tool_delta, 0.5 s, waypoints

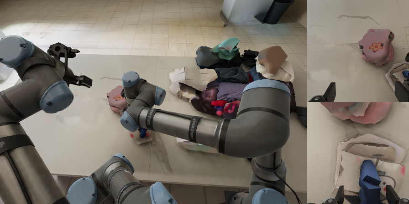R -101 770 492, 0 100 1, 89 0 46, 65. L -318 478 468, 1 87 49, 100 2 -7, 88. Camera 905, -1 79 62, 100 1 0

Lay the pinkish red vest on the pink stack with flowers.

R491547435500500489501
